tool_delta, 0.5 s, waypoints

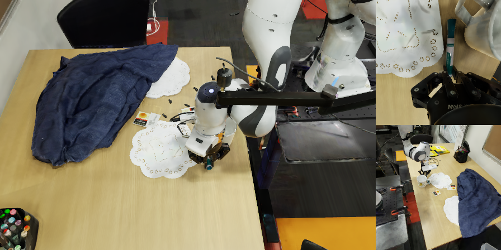R 71 937 591, 3 100 1, 98 -3 20, 19. Camera 951, 0 78 63, 100 0 0

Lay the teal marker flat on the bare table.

R518467418500500500481
